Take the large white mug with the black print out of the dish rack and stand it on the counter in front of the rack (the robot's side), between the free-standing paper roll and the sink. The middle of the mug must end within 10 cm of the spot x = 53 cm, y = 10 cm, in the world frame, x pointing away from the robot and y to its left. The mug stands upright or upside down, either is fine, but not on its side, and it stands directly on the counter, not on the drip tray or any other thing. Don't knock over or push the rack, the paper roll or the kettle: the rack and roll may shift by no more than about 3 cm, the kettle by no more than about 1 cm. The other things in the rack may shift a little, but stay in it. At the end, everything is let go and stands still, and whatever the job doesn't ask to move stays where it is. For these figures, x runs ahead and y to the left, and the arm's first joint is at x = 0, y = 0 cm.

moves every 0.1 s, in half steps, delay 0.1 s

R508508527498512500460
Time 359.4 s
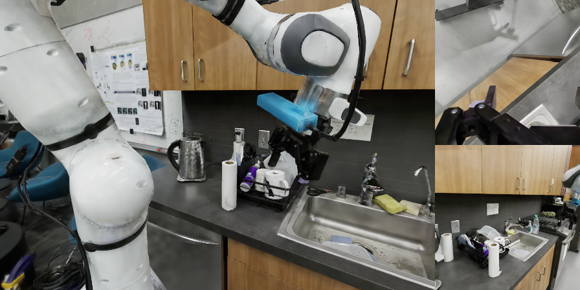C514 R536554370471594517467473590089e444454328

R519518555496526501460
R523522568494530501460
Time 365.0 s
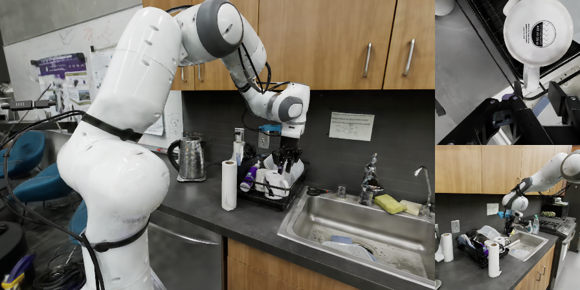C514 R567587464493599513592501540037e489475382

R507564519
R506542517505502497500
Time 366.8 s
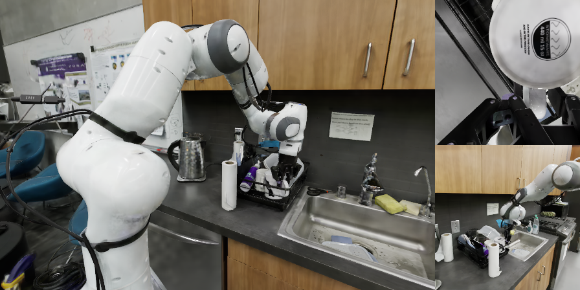C514 R568603466494599513593501537037e493482388

R496500497
R497500495
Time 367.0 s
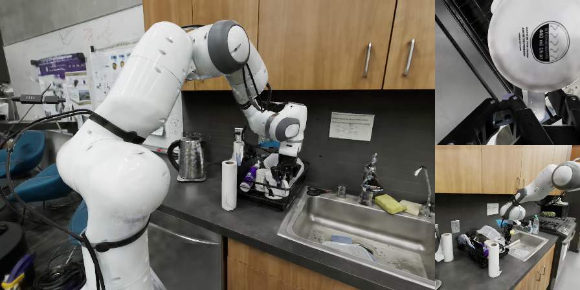C514 R568603467494599514593500537037e493482388

R497500495
R497498495
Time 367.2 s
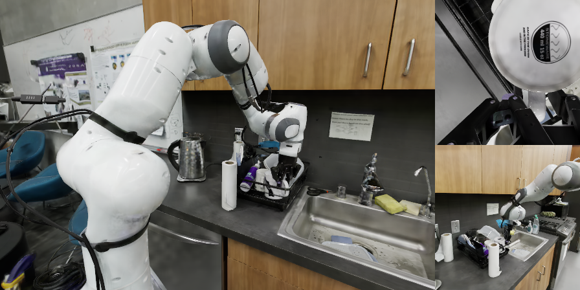C514 R568603467494599514593500538037e493482388

R499496496
R499496496
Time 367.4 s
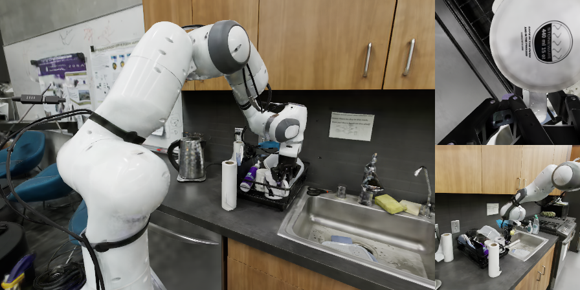C514 R568603466494599514592500538037e493482388

R498494498
R498494498
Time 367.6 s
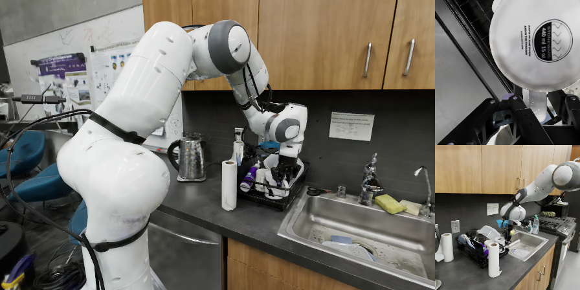C514 R568603466494599514592500538037e493482387

R496494497
R496496497
R496496497
hold
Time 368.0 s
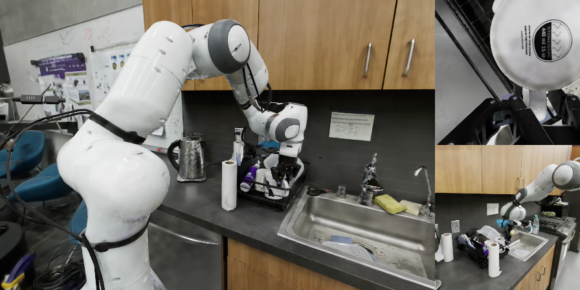C514 R568603466494599515592500538037e493481387

hold
hold
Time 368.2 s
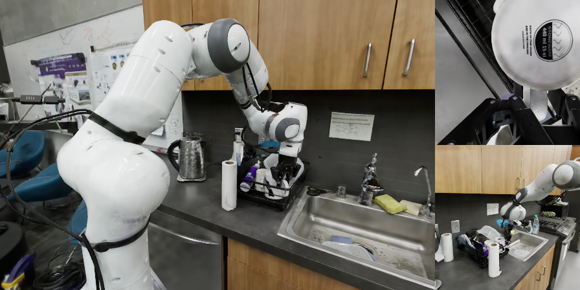C514 R567603466494599515592500538037e493481387

hold
hold
R500502500498500500464
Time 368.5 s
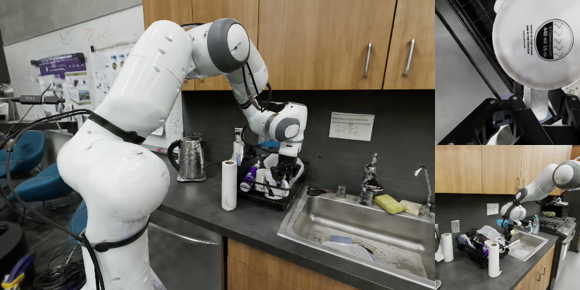C514 R567602466494599515592500538037e493481387

R500502500498500500464
R500502500498500500467
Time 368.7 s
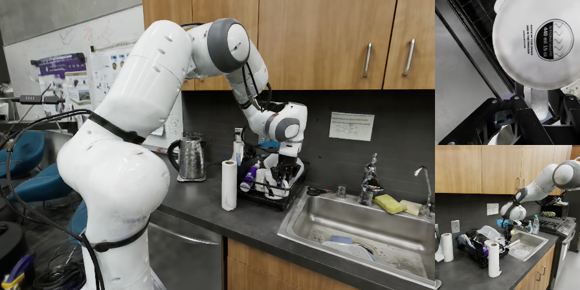C514 R567603466494599515592500538029e493481387

R500502500498500500476
R502500500498500500483
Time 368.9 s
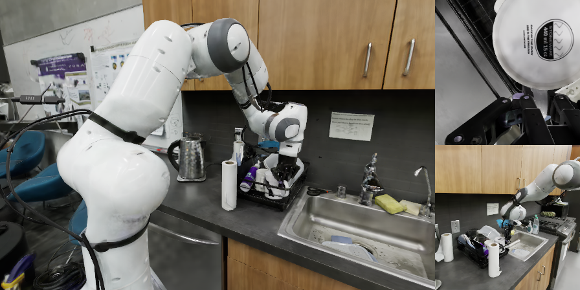C514 R567603466494599515592500538017e493481387

R502500500498500500483
R502500500498500500483
R502500502
R502500500
R502500500
R502500502
R500490498
R499478496
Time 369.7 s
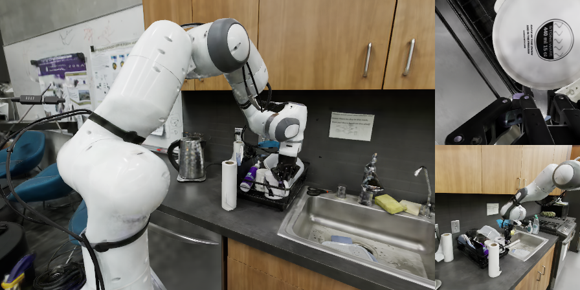C514 R567602466494599514592500538017e493481387

R495456491
R494434487
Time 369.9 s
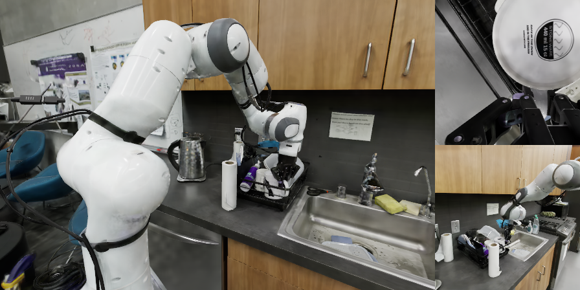C514 R567602466494599513592500539017e493481387

R496402485
R496380483
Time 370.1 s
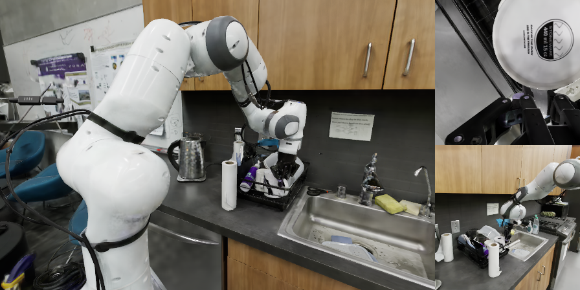C514 R567599466494599513592501539017e492480386

R494366481
R493362481
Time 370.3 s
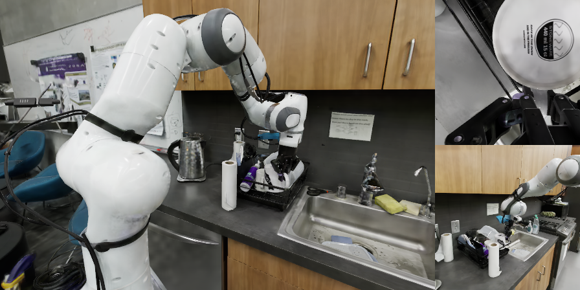C514 R567592465494599513592501539017e490477384

R492398485
R494438487
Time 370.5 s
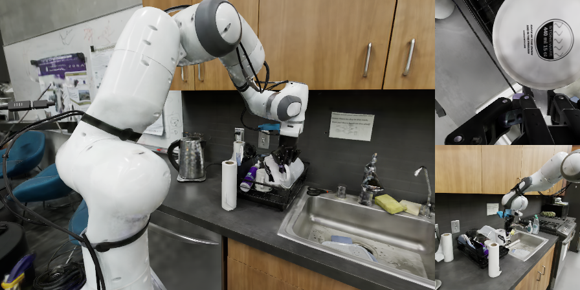C514 R566583464494599513592501539017e488473381

R497472492
R499492492
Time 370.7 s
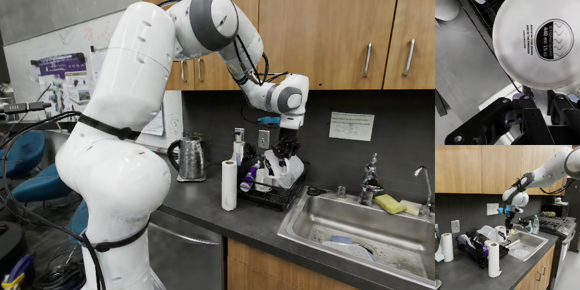C514 R566577464494599513592500539017e486471380

R499496492
R501494494
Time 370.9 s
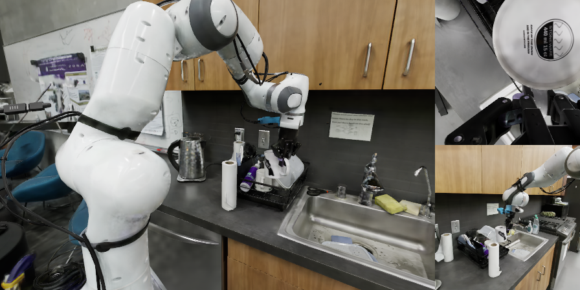C514 R565578463493599513592501539017e486471379

R503492496
R502490498
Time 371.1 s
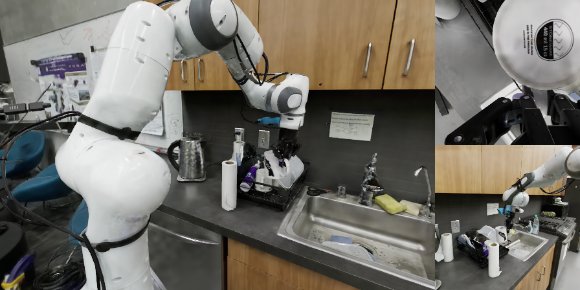C514 R566578463493599513592501539017e486471379

R500492500
R498494500
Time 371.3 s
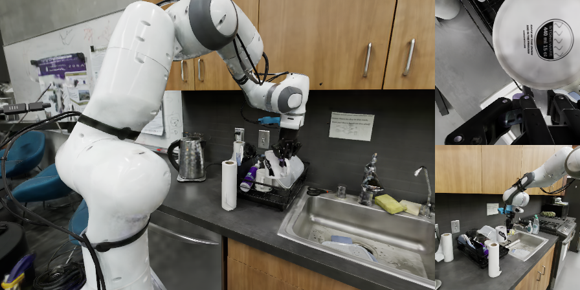C514 R566578463494599513592501538017e486471379

R498496500
hold
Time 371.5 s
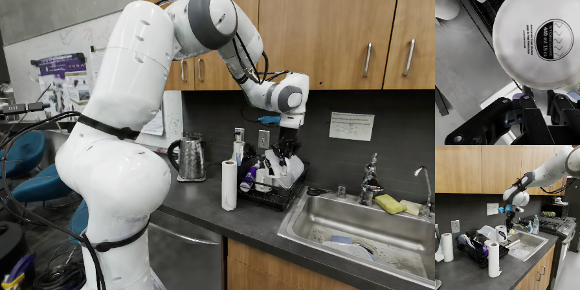C514 R566577463494599513592501538017e486471379

hold
hold
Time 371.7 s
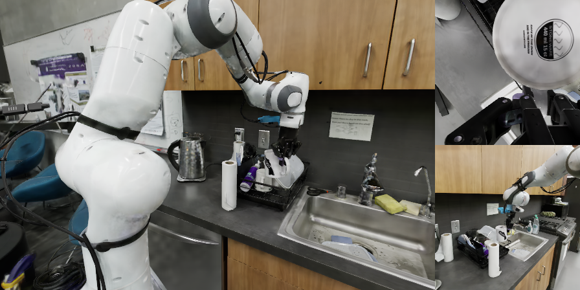C514 R565577463494599513592501538017e486470379

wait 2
R504502503
R491498491
R480494481502500500490
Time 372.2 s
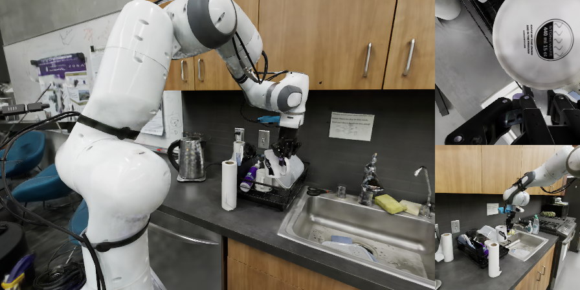C514 R565577462494599513592501538017e485470379

R459488460504500501490
R443480444
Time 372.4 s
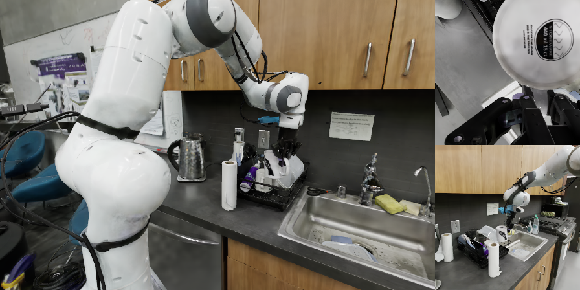C514 R564577461494599514593500538017e485469378

R428482432508500503490
R421484425510498503490
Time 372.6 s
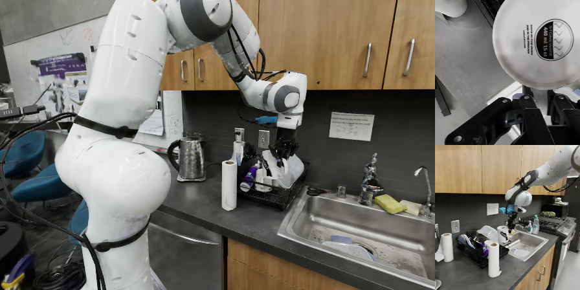C514 R561576458494599514593500537017e482467375

R418488422512498504490
R435492441510496503490
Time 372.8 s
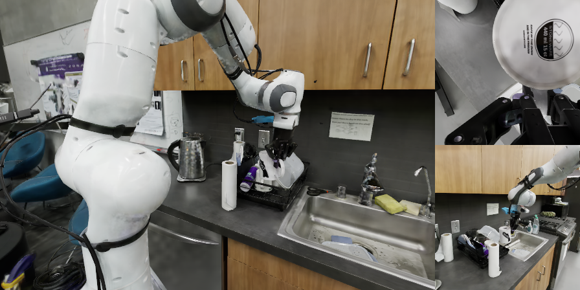C514 R556576453494599515593500537017e479463370

R437502443512496504490
R437510445514496504490
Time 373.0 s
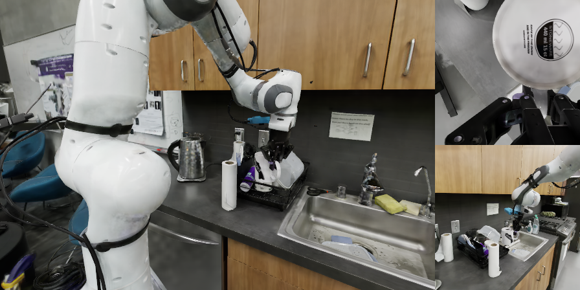C514 R552576448493598516593501537017e475460366

R433520441514496504490
R450514455512496504490
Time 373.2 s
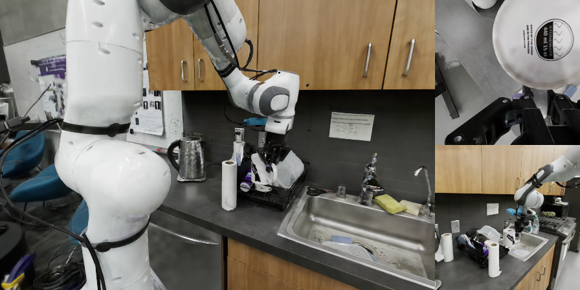C514 R547577444492598518593501537017e473458362

R459530462510498501490
R468546471508498501490
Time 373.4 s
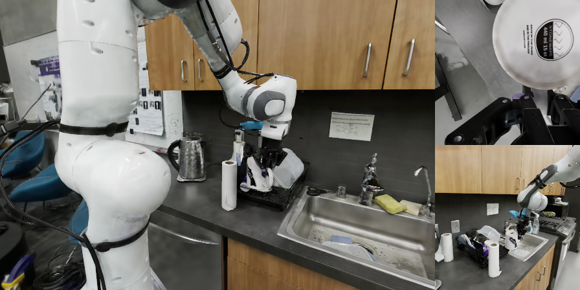C514 R543579440491598520593501537017e470457360

R470564472508498501490
R480552483506496501490
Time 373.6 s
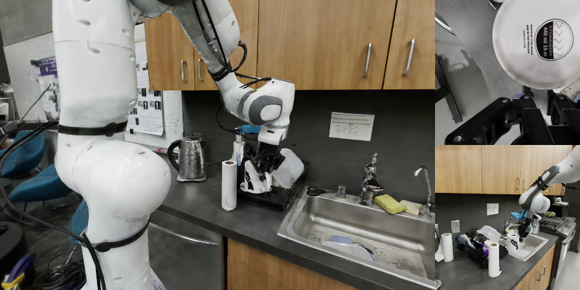C514 R540583437491597521593501537017e470457358

R489560494504496501490
R499570508
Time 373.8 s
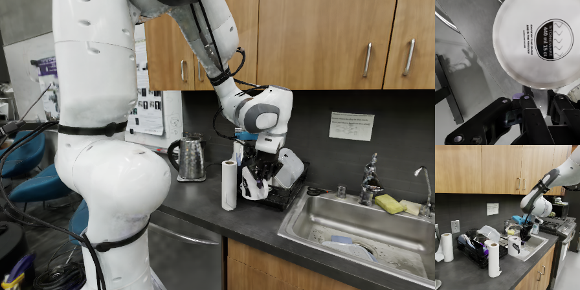C514 R538588434491597521593501537017e470457359

R504586515
R506574517
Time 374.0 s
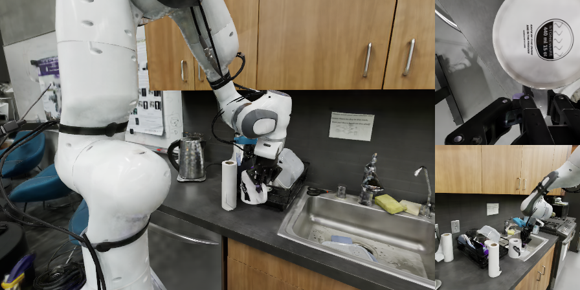C514 R537592433491597522593501537017e471458360

R508578517
R510572517
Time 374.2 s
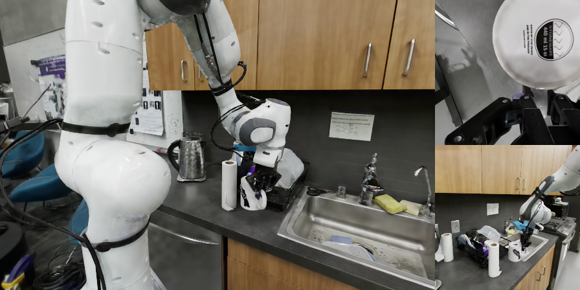C514 R537598433491597521593501537017e473459364

R509568519
R511562520
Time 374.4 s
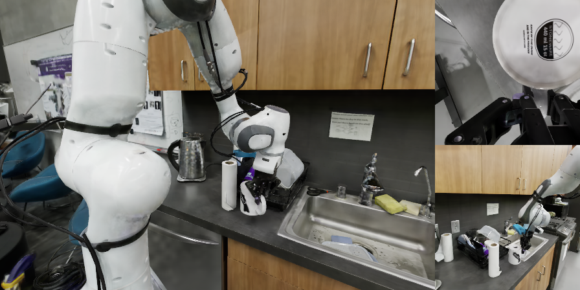C514 R537603433491597521593501537017e475461367

R513554522
R515540522506496501490
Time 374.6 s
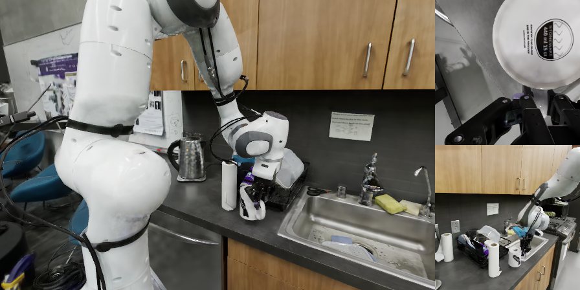C514 R536607432491597521593501537017e477462369

R517532523506498501490
R517526523506498501490
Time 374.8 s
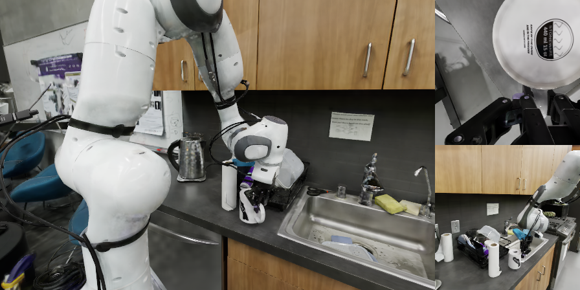C514 R536610432491597521593501537017e479463371

R515524522
R515526522
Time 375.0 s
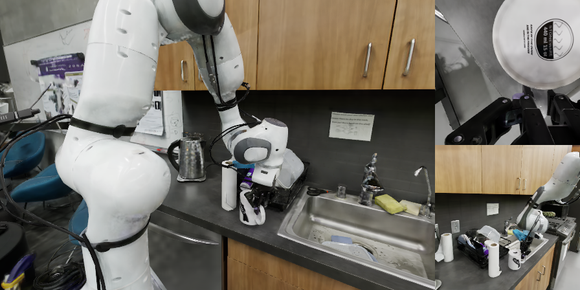C514 R536612432491597521593500537017e479464372

R513524522
R515524522
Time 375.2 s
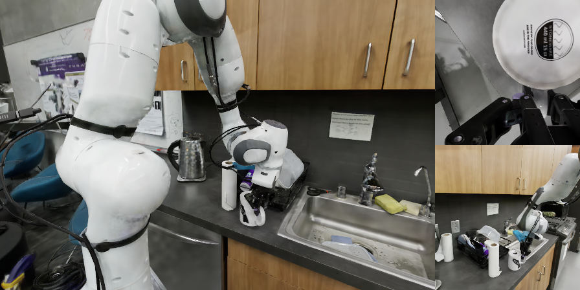C514 R536613432491597521593500537017e480465373

R515524522
R515518522
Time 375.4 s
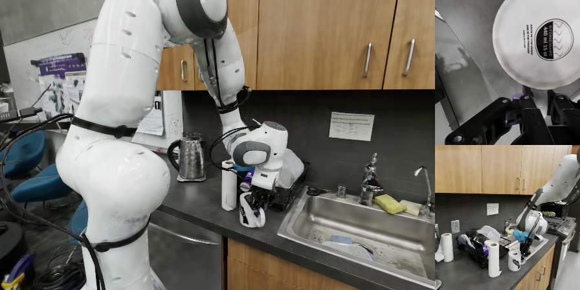C514 R536614433491597521593500537017e481465374

R513514520
R513510520
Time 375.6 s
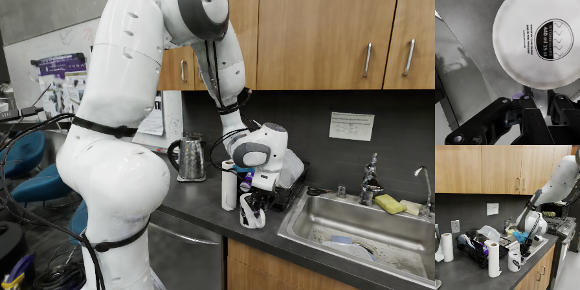C514 R537615433491597521593500537017e481466374

R513506520
R511506520
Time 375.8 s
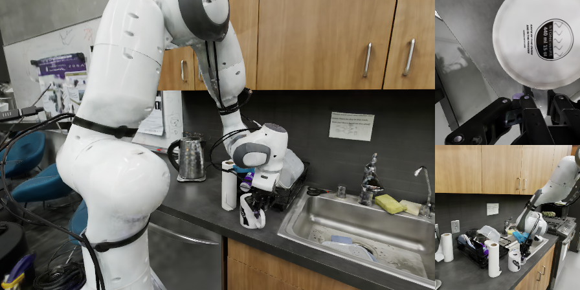C514 R537616433491597521593500537017e481466374

R511506522
R512508518
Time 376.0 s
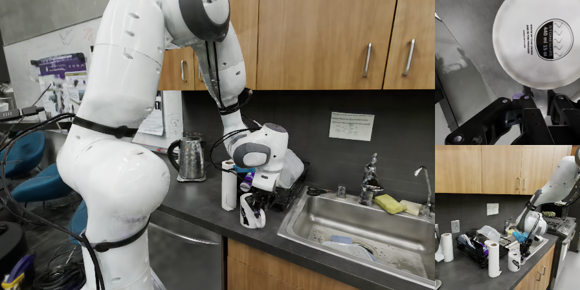C514 R537615433491597522593500537017e482466375

R509506511
R503506506
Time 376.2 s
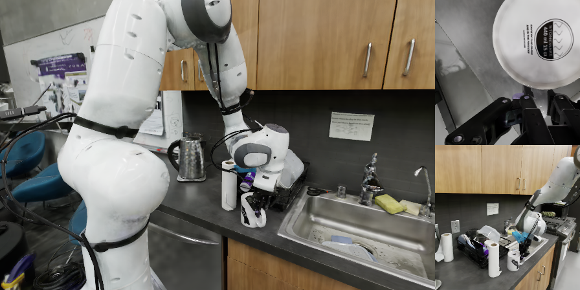C514 R538616435491597523593500538017e483467375

R498504502
R494504499
